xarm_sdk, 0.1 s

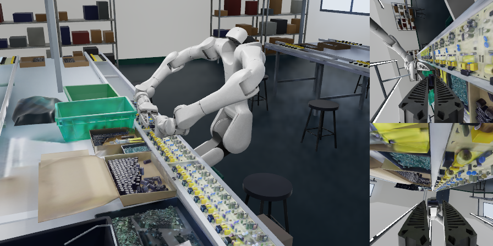R 451 20 159, 4 97 -23, -99 0 -17, 54. L 453 38 160, 6 -94 -33, 16 33 -93, 16. Camera 906 1753 826, -32 -88 -34, -94 34 0
right.set_servo_cartesian([450.8, 20.1, 159.4, -142.9, 73.5, -53.9])
right.set_gripper_position(382)
left.set_servo_cartesian([452.7, 38.2, 160.4, -109.4, 10.1, -179.9])
left.set_gripper_position(112)

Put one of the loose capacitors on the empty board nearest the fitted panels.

right.set_servo_cartesian([450.4, 20.2, 159.2, -143.0, 73.5, -54.1])
right.set_gripper_position(217)
left.set_servo_cartesian([452.2, 38.8, 159.7, -109.6, 10.0, -179.9])
left.set_gripper_position(85)
